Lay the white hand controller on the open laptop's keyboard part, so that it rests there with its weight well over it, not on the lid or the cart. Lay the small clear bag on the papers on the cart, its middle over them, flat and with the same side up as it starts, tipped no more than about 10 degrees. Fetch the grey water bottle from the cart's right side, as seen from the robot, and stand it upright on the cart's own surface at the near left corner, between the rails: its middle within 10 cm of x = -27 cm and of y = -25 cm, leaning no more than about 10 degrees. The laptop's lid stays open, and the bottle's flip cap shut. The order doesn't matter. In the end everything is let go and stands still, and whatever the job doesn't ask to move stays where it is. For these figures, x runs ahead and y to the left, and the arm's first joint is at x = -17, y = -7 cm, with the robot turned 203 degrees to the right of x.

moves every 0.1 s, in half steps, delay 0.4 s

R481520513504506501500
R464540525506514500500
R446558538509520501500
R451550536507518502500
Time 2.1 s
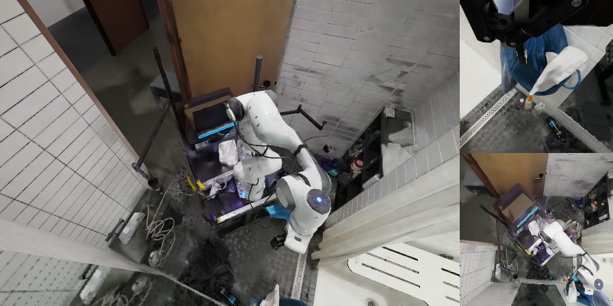C557 R554724284493598482595512529088e523656410

R446550540507518502493
R443550543505520502493
R436556548507522502494
R446544540505518502500
R445544543505518502500
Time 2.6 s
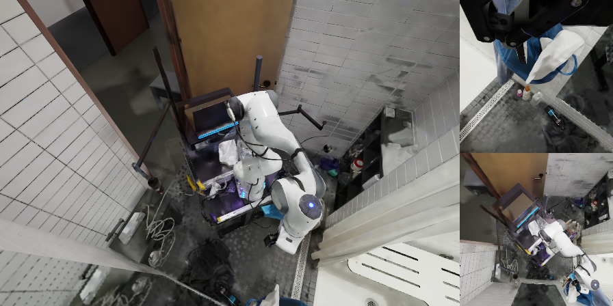C557 R548731287491599488597511523087e523657411

R441548544506520504500
R434554549506522504500
R444544541504518505500
R445544543504520505493
R444546545504522505493
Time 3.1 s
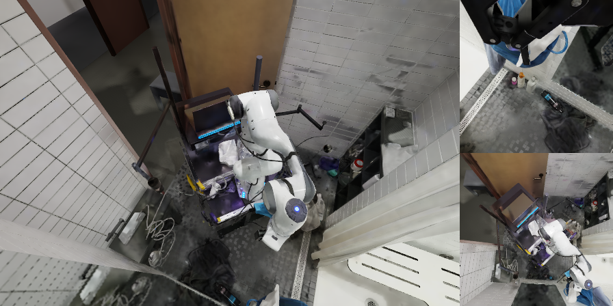C557 R540741294490599496599510512081e524658414

R437552550506524504495
R446542540503518503500
R444542541505518502500
R443542543506520504500
R436548548508522504500
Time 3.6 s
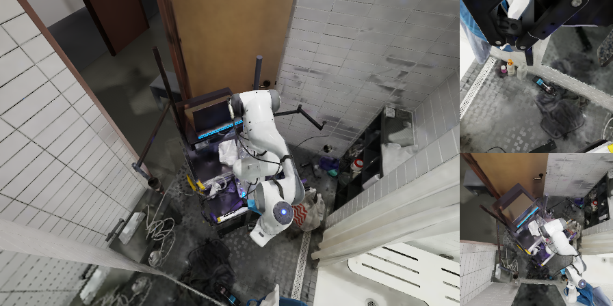C557 R530751302488599504599512501074e526659416

R446540540506518504500
R445540543506520504500
R441542544506522504500
R435546551508524504500
R446538540506518504500
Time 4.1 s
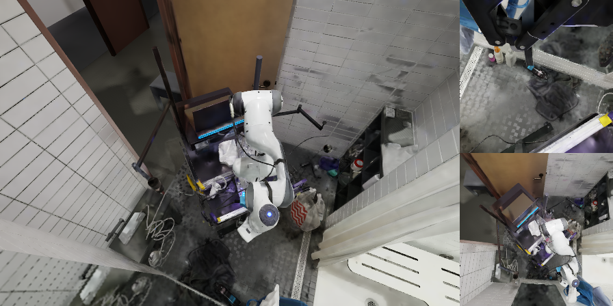C557 R520759310489599512599513490074e529659418

R444538541508520504500
R441540544510520503500
R434544553511524502500
R445538543510518503500
R444536545510520503500
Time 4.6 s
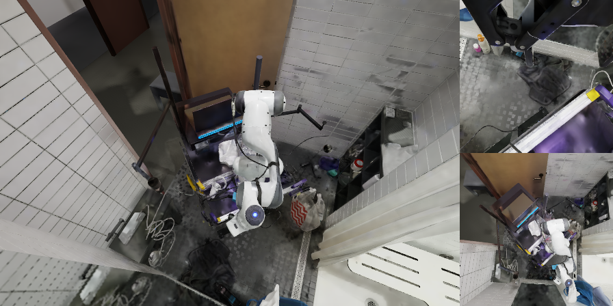C557 R511766319490598520597514479074e532659418

R441536549511520502500e497488473
R433538556513522502500e495484468
R444532545511518500500
R445530549511518500500
R440530553511520500500
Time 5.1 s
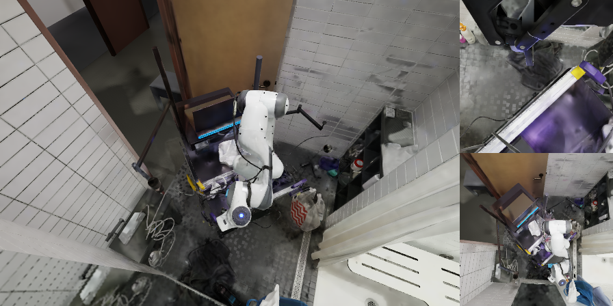C557 R501773328493596528594516469074e534658415

R432532560513522500500
R442526546511518500500
R441526549510518499500
R436526552512516498500
R429528563514518497500
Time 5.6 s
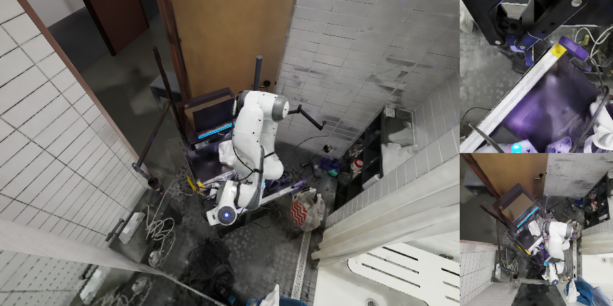C557 R492778339498593536589518459074e534655410

R438522552512514498500
R439526555511514496500
R440530557511514496500
R438532564511514494500
R443528556509510495500
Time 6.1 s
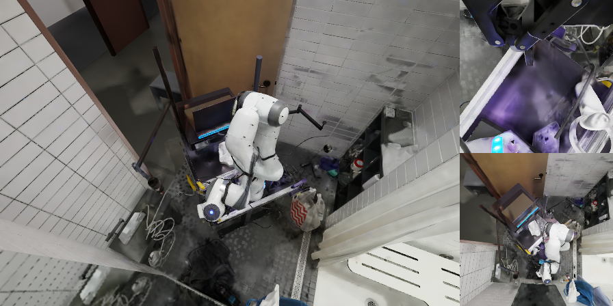C557 R483783349505590543584520449074e532653403

R452530549508508497500
R462528541506506498500
R468528537504504499500
R472524533
R474520528504500499500
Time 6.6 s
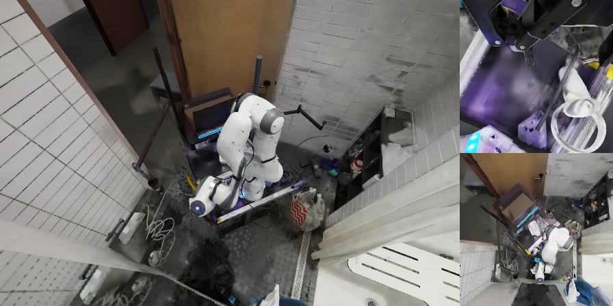C557 R476788360513587547579519442074e528651394

R476516523
R478514521502500499500
R478514521
R478512521500502500500
R479512518
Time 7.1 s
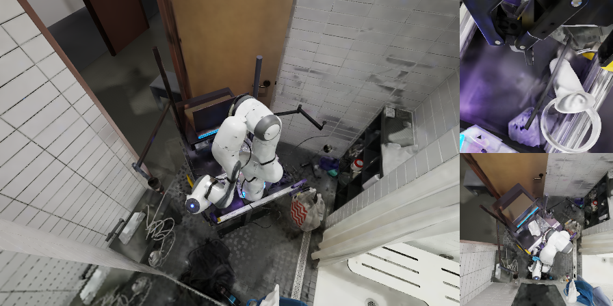C557 R473793365517586549577519439074e525650388

R479508514
R482504510
R486502507
R487500505
R487500505
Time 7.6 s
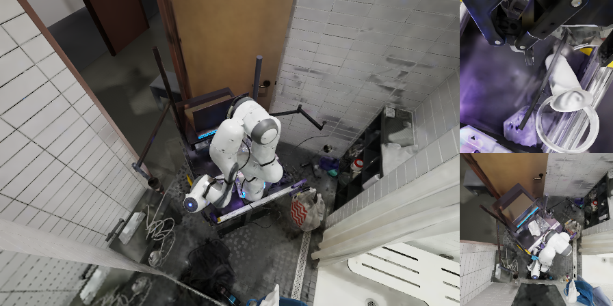C557 R471795368519585549576519438074e523650384

R487500505
R487500505
R491500503
R494500502
hold
hold
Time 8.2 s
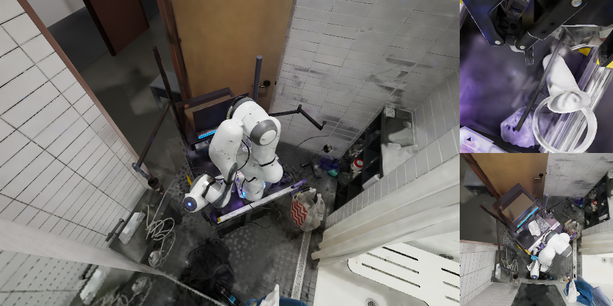C557 R470796369518585549576519438074e522650383

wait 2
R508526510501500497500
R514554521
R516554522
R519562529504500494500
R520562531506500494500
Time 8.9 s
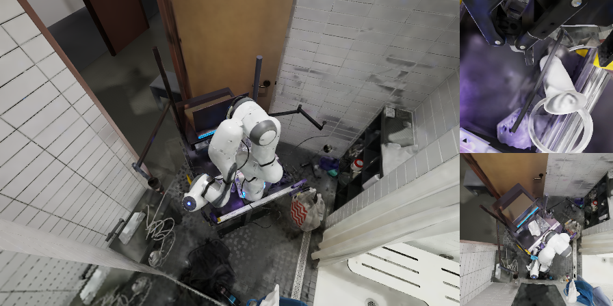C557 R469796369518585549576519438074e522650382

R518560534506502494500
R522560532506502494500
R522550526504504494500
R521542522502504495500
R518532515501506496500
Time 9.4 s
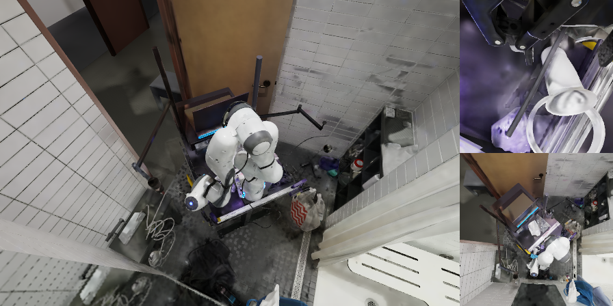C557 R470805373518585550577519439074e516651373

R516522509499506496500
R516514503499506496500
R514510497497506497500
R513506493497506499500
R513504493497506499500
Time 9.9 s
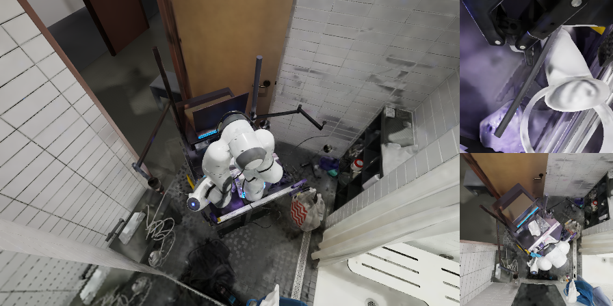C557 R472813379520583553578519441074e511654362

R513502493497506499460
R513502493497506499460
R513502493497504499460
R511502494497502499460
R509502495499500498460
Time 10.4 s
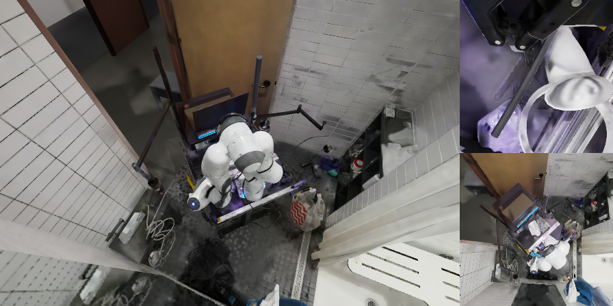C557 R472814379520582553578519440073e509655360

R509502495499500498460
R509502495499500498460
R509502495
R509502495
R509502495
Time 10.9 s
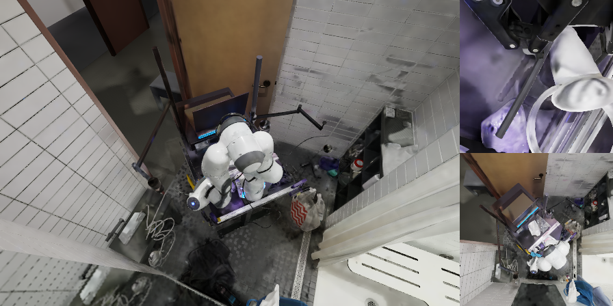C557 R473814379521583552577519439053e510655360

R509502495
R510482492
R512462487
R516426479
R518394472
R514408474
R507432478
R506458487
R506476500
R504484505504500505490
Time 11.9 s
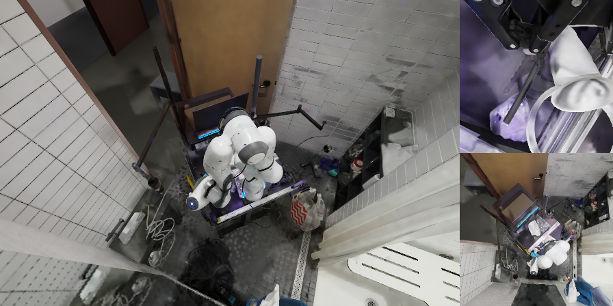C557 R475808378524582552577517439053e513652368

R503486508506500504490
R501488504
R502490499
R501494497
hold
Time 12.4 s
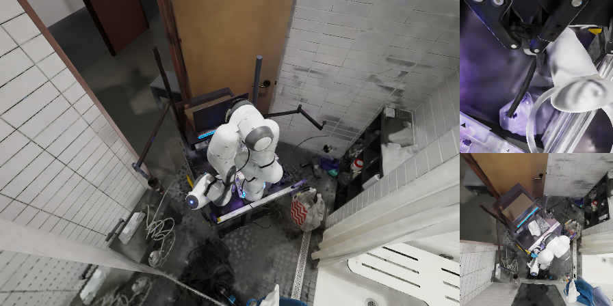C557 R475802375523583551577516438051e519650379

hold
hold
hold
hold
hold
